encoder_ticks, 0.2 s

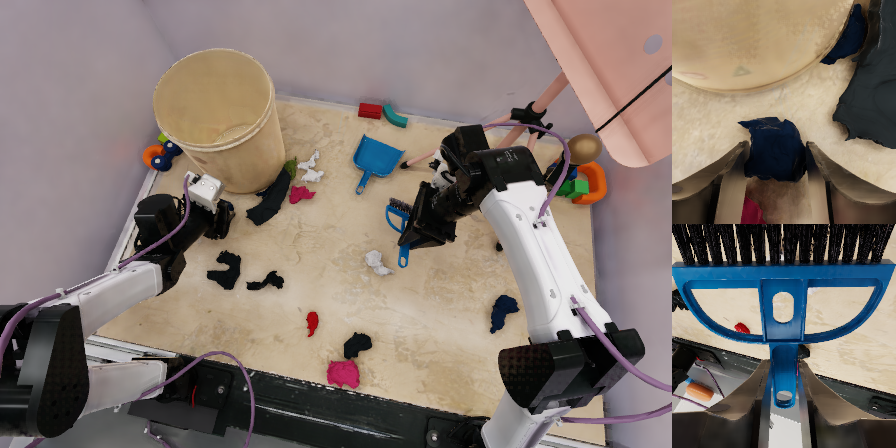R joints 19 123 118 -81 -20 27, 351 -99 145, -6 35 -93, -13 -93 -34, 18. L joints 11 91 30 27 18 20, 377 329 37, 83 -18 -52, -26 -96 -9, 40. Camera 150 5 751, 32 7 -94, 19 -98 0
2267,3452,3391,1128,1817,2350,18,2171,3085,2387,2355,2253,2271,40

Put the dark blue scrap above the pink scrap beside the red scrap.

2290,3552,3532,1083,1555,2547,0,2101,2939,2413,2206,2168,2217,0
